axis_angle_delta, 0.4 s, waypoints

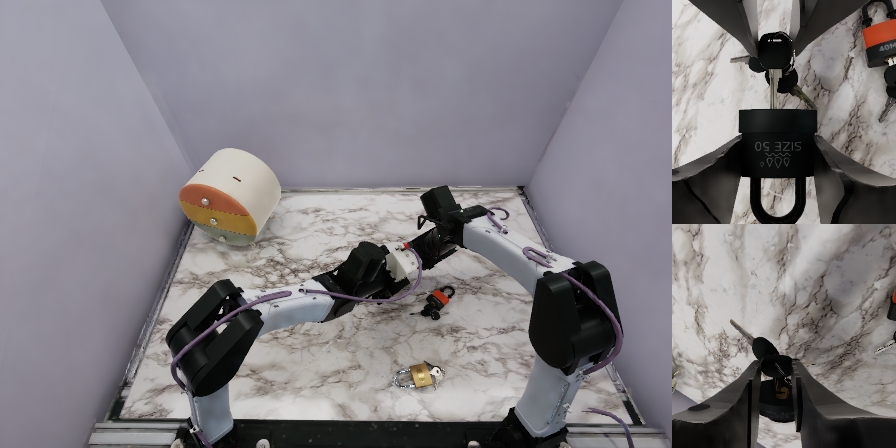R 397 -135 109, 37 11 -92, -78 -50 -37, 26. L 352 -62 101, 59 -64 -50, -81 -51 -30, 54. Camera -106 35 824, 66 3 -75, 1 -100 -3

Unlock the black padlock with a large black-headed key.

right position: -0.4 0.5 0.0; rotation: -0.01 0.00 1.00 1.6; gripper: 0.0
left position: 0.0 0.0 0.0; gripper: 1.3
